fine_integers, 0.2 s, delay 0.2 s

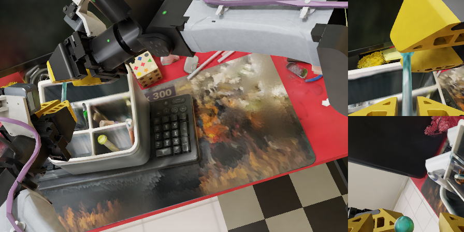R 323 268 265, 5 94 -33, 38 -33 -87, 47. L 282 291 247, 85 -45 -27, -45 -89 6, 10. Camera -110 45 735, 53 11 -84, -21 -94 -26
32323,26809,26496,-18951,-3347,-3095,4699,28196,29127,24716,22281,-4783,16565,1039

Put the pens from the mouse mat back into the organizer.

32526,27086,26687,-18770,-3428,-3271,332,28206,29158,24696,22314,-4767,16566,0
